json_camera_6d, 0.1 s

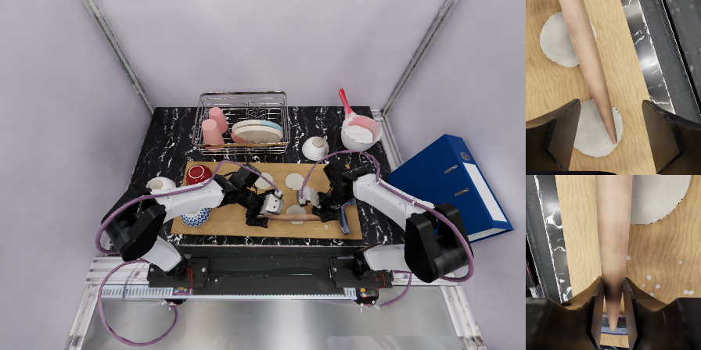R 214 151 836, -40 55 73, 2 -79 61, 21. L 22 146 817, 74 52 43, -31 83 -46, 66. Camera 854, -1 -51 -86
{"right": {"position": [0.214, 0.151, 0.836], "rotation": [-0.915, -0.262, -0.308, 0.021, -0.792, 0.610], "gripper": 0.021}, "left": {"position": [0.022, 0.146, 0.817], "rotation": [0.595, -0.205, -0.777, -0.313, 0.831, -0.459], "gripper": 0.066}}

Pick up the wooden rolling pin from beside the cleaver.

{"right": {"position": [0.205, 0.160, 0.840], "rotation": [-0.898, -0.280, -0.340, 0.000, -0.772, 0.635], "gripper": 0.010}, "left": {"position": [0.038, 0.136, 0.817], "rotation": [0.588, -0.222, -0.778, -0.289, 0.840, -0.459], "gripper": 0.066}}
